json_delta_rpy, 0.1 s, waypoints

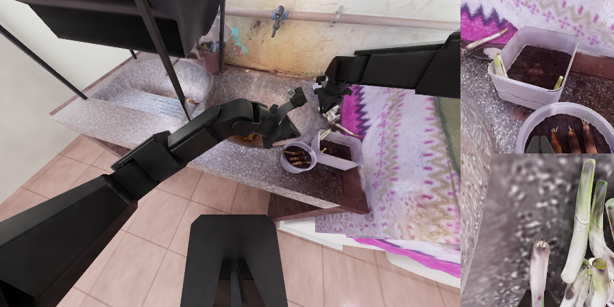R 636 -362 23, -11 -18 -98, 7 -98 17, 7. L 441 -158 115, -2 -93 -38, -100 2 0, 1. Base. Camera 217 26 398, 50 0 -87, 0 -100 0

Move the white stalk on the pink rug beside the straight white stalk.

{"right": {"position": {"x": 1.0, "y": 3.6, "z": -5.4}, "rotation": {"roll": 0.0, "pitch": 0.0, "yaw": 0.5}, "grip": 0.05}, "left": {"position": {"x": -0.4, "y": 0.0, "z": 0.3}, "rotation": {"roll": 0.5, "pitch": 0.3, "yaw": 0.4}}}
